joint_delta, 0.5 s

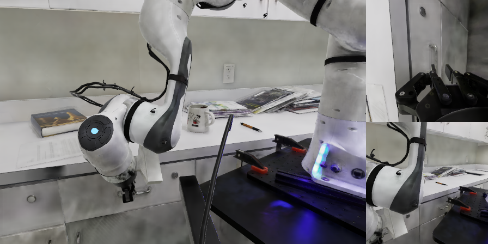R joints 27 55 24 -111 -86 120 53, 430 333 -69, 49 -43 -75, -71 30 -64, 29. Camera -166 613 334, 74 -60 -29, -63 -78 0

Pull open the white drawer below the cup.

R517546494560507479469501
